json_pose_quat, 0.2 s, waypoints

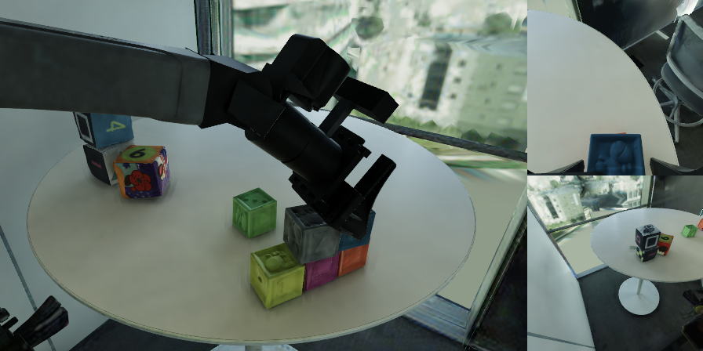R 535 -286 93, 63 -44 -64, -57 -82 1, 74. Camera 149 -409 374, 73 48 -49, 56 -83 2
{"arm": {"position": [0.535, -0.286, 0.093], "rotation": [0.130, 0.866, -0.267, 0.402], "gripper": 0.074}}

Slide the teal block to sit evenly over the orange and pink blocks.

{"arm": {"position": [0.544, -0.293, 0.100], "rotation": [0.137, 0.853, -0.277, 0.421]}}
